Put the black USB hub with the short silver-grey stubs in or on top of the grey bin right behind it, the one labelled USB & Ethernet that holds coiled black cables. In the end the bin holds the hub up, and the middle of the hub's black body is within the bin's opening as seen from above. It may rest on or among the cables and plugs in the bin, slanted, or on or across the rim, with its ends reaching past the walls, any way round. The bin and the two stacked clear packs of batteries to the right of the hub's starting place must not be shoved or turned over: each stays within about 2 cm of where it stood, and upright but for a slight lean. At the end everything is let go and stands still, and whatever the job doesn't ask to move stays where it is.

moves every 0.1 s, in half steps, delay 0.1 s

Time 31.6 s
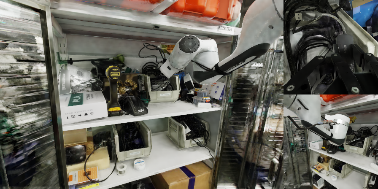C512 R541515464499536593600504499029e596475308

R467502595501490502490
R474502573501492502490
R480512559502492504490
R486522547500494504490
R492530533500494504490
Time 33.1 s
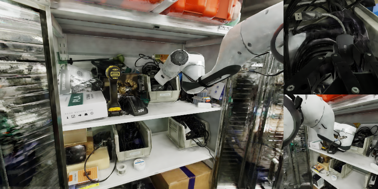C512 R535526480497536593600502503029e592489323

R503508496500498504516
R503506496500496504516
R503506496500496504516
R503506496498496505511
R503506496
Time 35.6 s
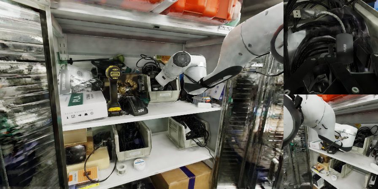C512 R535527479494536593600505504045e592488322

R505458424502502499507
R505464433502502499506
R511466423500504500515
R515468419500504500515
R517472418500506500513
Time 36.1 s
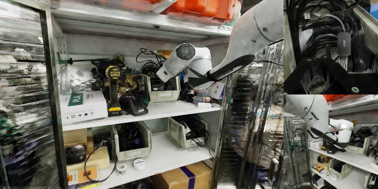C512 R534521468492537593600504507058e594480314

R519472421503506501519
R520476432503508501515
R521480443503508501513
R521482456503508501500
R519484466503508501500
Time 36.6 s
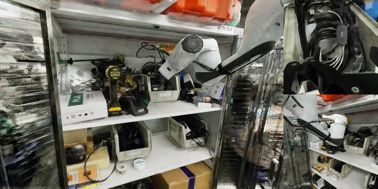C512 R535516455492537592600504507082e597471304

R517484476503508501500
R513486482505508502505
R513486485505508502505
R511486486505508502505
R512484487505508502500
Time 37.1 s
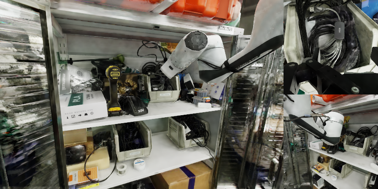C512 R536515450492538592600504507086e599468299

R510484493505506502500
R510484497505506502500
R509486504505506502500
R508488507505506502500
R507488510505506502500
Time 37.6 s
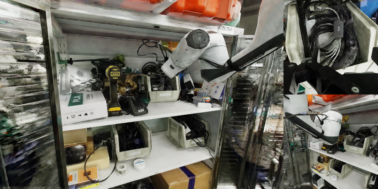C512 R536515447492538592600504507087e600467296

R507488510505506502500
R504488509504506503500
R502490508
R499492507
R498494505
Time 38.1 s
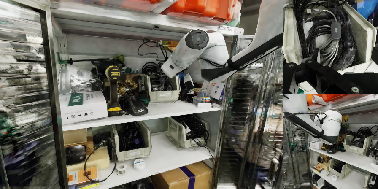C512 R537514448495537593600504504087e599467296

R498498505
R498500505
R497502504
R497502504
R497504504
R497504504
R497504504
R497504504
R497502504
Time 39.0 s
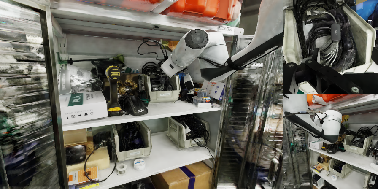C512 R537513448495536593600505504087e599467296

hold
hold
hold
hold
hold
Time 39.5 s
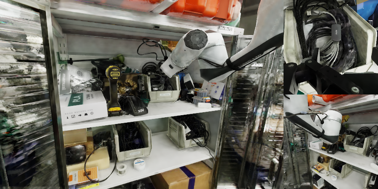C512 R537513449495536593600505504087e599467297

hold
hold
hold
hold
hold
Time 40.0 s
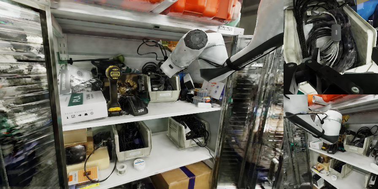C512 R537513449495536593600505504087e599467297

hold
hold
hold
hold
hold
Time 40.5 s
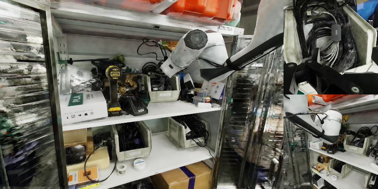C512 R537513449495536593600505504087e599467297

done
